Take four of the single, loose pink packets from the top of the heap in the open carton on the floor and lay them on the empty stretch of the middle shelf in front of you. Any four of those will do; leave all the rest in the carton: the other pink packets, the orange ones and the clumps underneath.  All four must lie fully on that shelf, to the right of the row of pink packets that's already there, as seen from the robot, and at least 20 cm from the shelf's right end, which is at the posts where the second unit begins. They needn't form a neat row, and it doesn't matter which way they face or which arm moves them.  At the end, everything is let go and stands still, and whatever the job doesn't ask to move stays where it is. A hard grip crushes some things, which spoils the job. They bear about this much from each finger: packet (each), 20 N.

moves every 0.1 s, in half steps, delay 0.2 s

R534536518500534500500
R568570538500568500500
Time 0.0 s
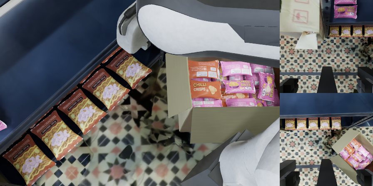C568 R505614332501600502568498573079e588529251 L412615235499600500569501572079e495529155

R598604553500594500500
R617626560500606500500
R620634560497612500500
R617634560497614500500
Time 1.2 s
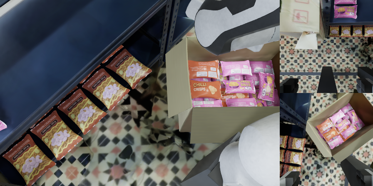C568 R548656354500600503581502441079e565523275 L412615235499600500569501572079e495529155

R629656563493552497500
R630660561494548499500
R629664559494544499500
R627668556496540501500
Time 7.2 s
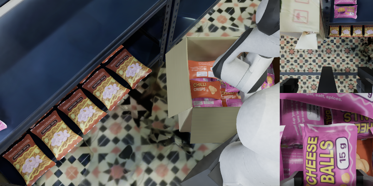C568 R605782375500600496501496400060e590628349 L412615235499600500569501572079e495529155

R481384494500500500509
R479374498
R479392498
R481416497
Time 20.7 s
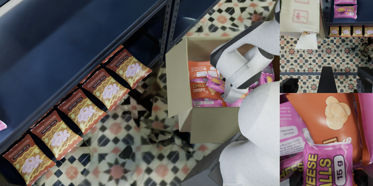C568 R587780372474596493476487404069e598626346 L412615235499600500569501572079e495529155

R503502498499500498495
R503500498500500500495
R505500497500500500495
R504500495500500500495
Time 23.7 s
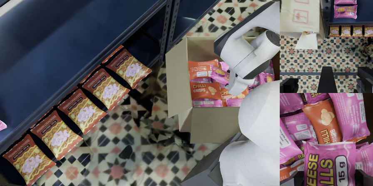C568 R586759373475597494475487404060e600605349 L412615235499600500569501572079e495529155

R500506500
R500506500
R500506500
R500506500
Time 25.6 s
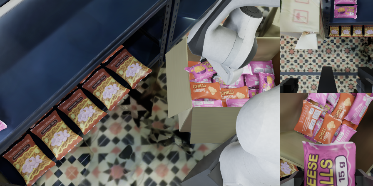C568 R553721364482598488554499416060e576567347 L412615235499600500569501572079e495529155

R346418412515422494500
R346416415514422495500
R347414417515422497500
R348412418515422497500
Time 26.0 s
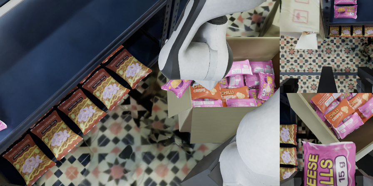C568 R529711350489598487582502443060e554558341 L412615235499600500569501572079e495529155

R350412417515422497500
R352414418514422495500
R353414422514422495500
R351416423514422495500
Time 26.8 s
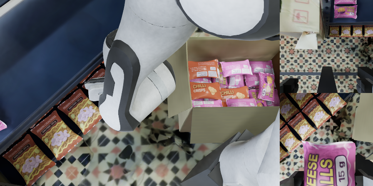C568 R481691324498600493598503518060e522541306 L412615235499600500569501572079e495529155

R326446485514434500500
R321458505513446501500
R320476535514460502500
R317496556514468502500
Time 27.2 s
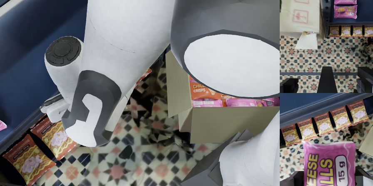C568 R455681316499600498585502553060e518539295 L412615235499600500569501572079e495529155

R317516574514472502500
R316526579513474501500
R326532582511478502500
R337530584510482500500
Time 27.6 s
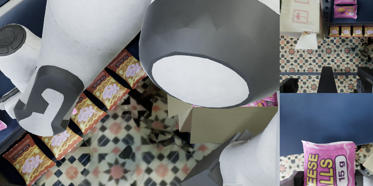C568 R430676321496600501575502566060e512545295 L412615235499600500569501572079e495529155

R360532583510488500500
R379532585509492499500
R412540569509496499500
R436546552508498497500
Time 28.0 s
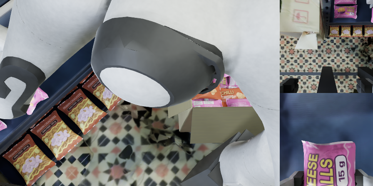C568 R409679332494600502570502572060e502558300 L412615235499600500569501572079e495529155

R461548532508498497500
R475544517508498497500
R484528511509498499500
R487512509509498499500
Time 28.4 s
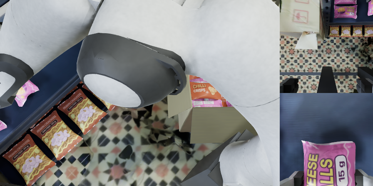C568 R401685338494600502570502572060e497569304 L412615235499600500569501572079e495529155

R490506507509498499518
R490506507509498499517
R490506507509498499512
R490504507509498499500
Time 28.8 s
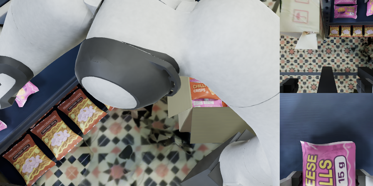C568 R400687339494600502570502572072e496571304 L412615235499600500569501572079e495529155

R492504506507498500500
R492502503
R496500501
hold
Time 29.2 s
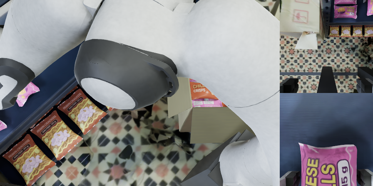C568 R400687340495600505568500573078e495572304 L412615235499600500569501572079e495529155

hold
hold
hold
hold
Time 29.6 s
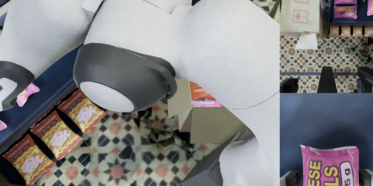C568 R399688339495600506568499573078e495573304 L412615235499600500569501572079e495529155

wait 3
R505478497494500495500
R510458493489500488500
R529448472488500486500
R549442451488500489500
R580450430489500495500
R611462415489502495500
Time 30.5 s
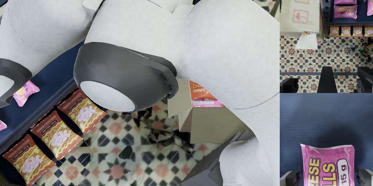C568 R400685339499600505569497573078e496571303 L412615235499600500569501572079e495529155

R654472410491502497500
R685476408493502497500
R710478413
R722478416
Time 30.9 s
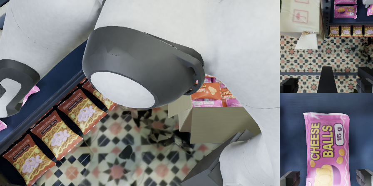C568 R411682330500600502568498573078e501560301 L412615235499600500569501572079e495529155

R728484436497506500500
R730490456498510501500
R726502489498530501500
R721512512498548504500
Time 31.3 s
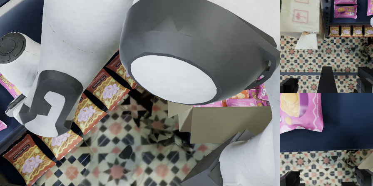C568 R438683320501600501569498572078e511547297 L412615235499600500569501572079e495529155

R710524539498562504500
R699532554499566506500
R689538566500568503500
R683542570500570503500
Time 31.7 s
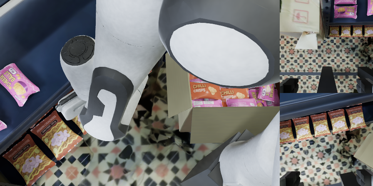C568 R468687323500600501583500556078e519540299 L412615235499600500569501572079e495529155

R680550572500570503500
R677558572500570503500
R676566570500570503500
R672570568498570504500
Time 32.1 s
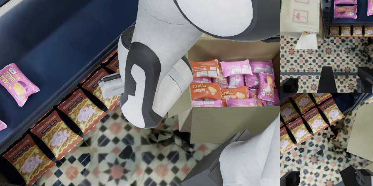C568 R495693335498600503597501525078e525542309 L412615235499600500569501572079e495529155

R668572566498570504500
R665572565498570504500
R663572567499568506500
R658572570499568506500
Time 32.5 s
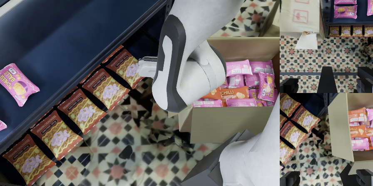C568 R522701347498600504599502490078e535549327 L412615235499600500569501572079e495529155

R656574574500566507500
R657576578500566507500
R658576580500566507500
R658578580502566506500
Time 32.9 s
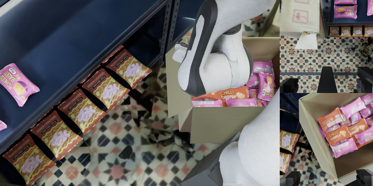C568 R548709357498600506590504456078e553558341 L412615235499600500569501572079e495529155

R654586578499566506500
R650596576499566506500
R631610569499566508500
R616622565500566507500
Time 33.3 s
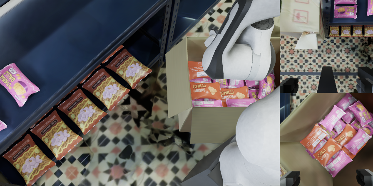C568 R574718369499600508569506428078e574568347 L412615235499600500569501572079e495529155

R592638555501568509500
R576650547500570507500
R562660540500568507500
R552666537500566507500
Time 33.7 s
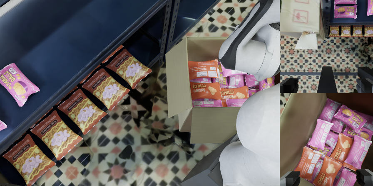C568 R593733378500600509542508410078e589582350 L412615235499600500569501572079e495529155

R543654534500560507500
R539640531502552506500
R525614526502536506500
R514592524501522504500
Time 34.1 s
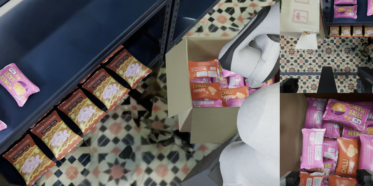C568 R602754382501600509513509401078e595602351 L412615235499600500569501572079e495529155

R505560518501514504500
R500534514500510503500
R500516510500508503500
R499506508500508503500
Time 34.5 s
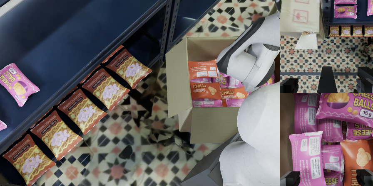C568 R604766384501600510503510401078e595615350 L412615235499600500569501572079e495529155

R498504504498506504500
R497504502498506504500
R497504502
hold
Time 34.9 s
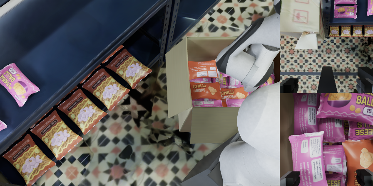C568 R604767385501599510501510401078e595617350 L412615235499600500569501572079e495529155

hold
hold
hold
hold
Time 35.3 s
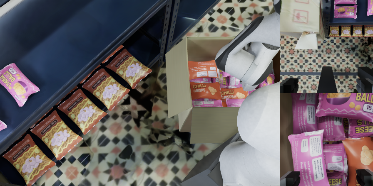C568 R604767385500600509499509400078e595617350 L412615235499600500569501572079e495529155

hold
hold
hold
hold
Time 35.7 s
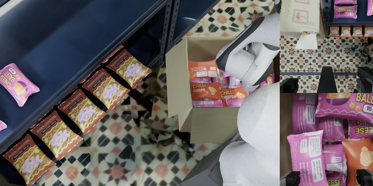C568 R604768385500600509500509400078e596618349 L412615235499600500569501572079e495529155

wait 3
R502516499
R502532499
R502546499
R502554499
R501550502
R502542503
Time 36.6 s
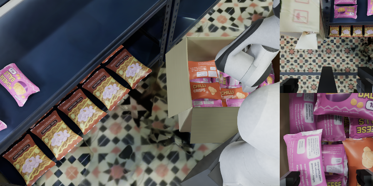C568 R604771385499600509500509400078e595620349 L412615235499600500569501572079e495529155

R503528500
R502516496
R501508480500500500495
R499506464500500500495
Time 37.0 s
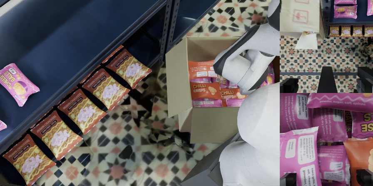C568 R604777384500600510500510400078e595626347 L412615235499600500569501572079e495529155

R498506448500500500495
R493506434497500500495
R491506428497498500495
R489506425497498502495
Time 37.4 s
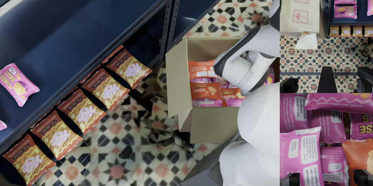C568 R605777383500599511499511401070e596627347 L412615235499600500569501572079e495529155

R487506436
R488504452
R489504464
R489502474
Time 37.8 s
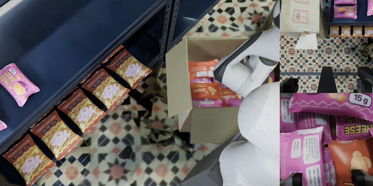C568 R605777376501599511499511401064e598627346 L412615235499600500569501572079e495529155

R489484481
R489468484
R491456504494492502514
R494444526492486503514
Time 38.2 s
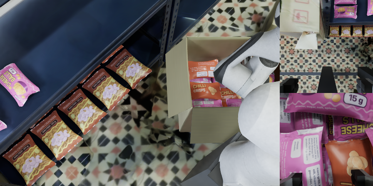C568 R605777375501599511499511401064e599626346 L412615235499600500569501572079e495529155

R497436548491482501510
R499430562490480500500
R499442544492484499500
R502456523492488499500
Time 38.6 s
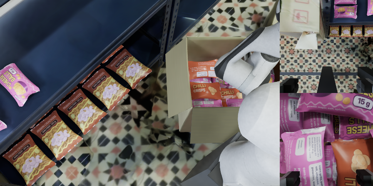C568 R604773380499600510503510401078e598623347 L412615235499600500569501572079e495529155

R501472502493492497500
R502484486493496497500
R503486483493496497500
R501486484494496499500
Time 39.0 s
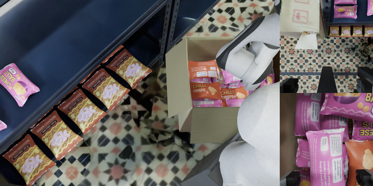C568 R604769386498600508508509401078e596618349 L412615235499600500569501572079e495529155

R500484490
R498484497
R497484500
R498490501
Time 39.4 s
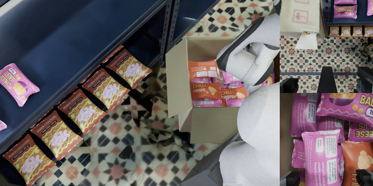C568 R605769384499600507509507401078e595617350 L412615235499600500569501572079e495529155

R500494500
hold
R500504500
R500506500
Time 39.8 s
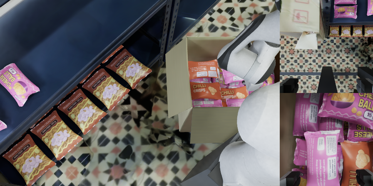C568 R604766384499600506510506401078e595615350 L412615235499600500569501572079e495529155

R500506500
R500506500
R501506502
R501506502
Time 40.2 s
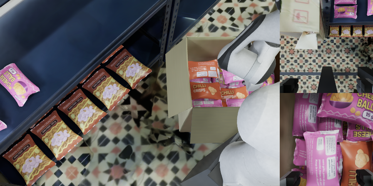C568 R604766384499600506510506401078e596615350 L412615235499600500569501572079e495529155

R501506502
R501506502
R502512503510504500500
R503518505517506500500
R505524507524510503500
R505530507529510504500
R504534509522508504500
R506536513517506503500
R507534517510502500500
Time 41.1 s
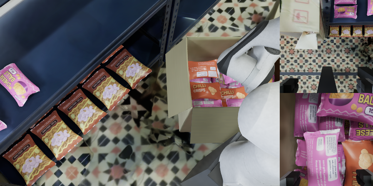C568 R604768383498599514506514401078e600618347 L412615235499600500569501572079e495529155

R503530522509500499500
R500538524506498498500
R500550524506498498500
R500556522506496498500
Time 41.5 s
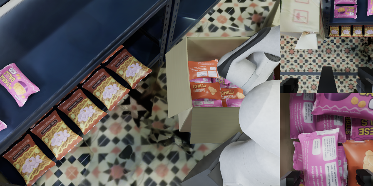C568 R605772383497598517503518402078e602624345 L412615235499600500569501572079e495529155

R500558522504496499500
R501550519
R501542519
R501530516
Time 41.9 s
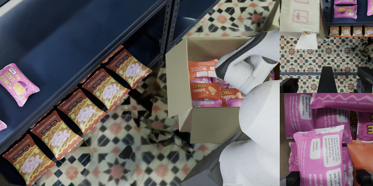C568 R605778385497598518502518402078e601629343 L412615235499600500569501572079e495529155

R500520514
R500512514
R499508513
R501508512503496498495
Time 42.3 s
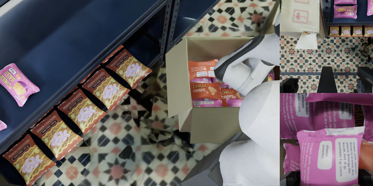C568 R605781386497598519502519402078e600633342 L412615235499600500569501572079e495529155

R500508510503496498495
R499508508502498499495
R499506506502498499495
R500504503500500500495
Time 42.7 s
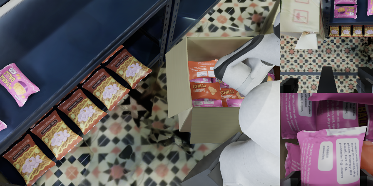C568 R605781387497598519504520402069e600634342 L412615235499600500569501572079e495529155

R502502499500502500495
R502500499500502500496
R502498499500502500495
R502498499500502500495
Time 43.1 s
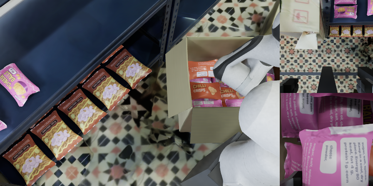C568 R605782387497598520505520402061e600635342 L412615235499600500569501572079e495529155

hold
hold
hold
R502490499
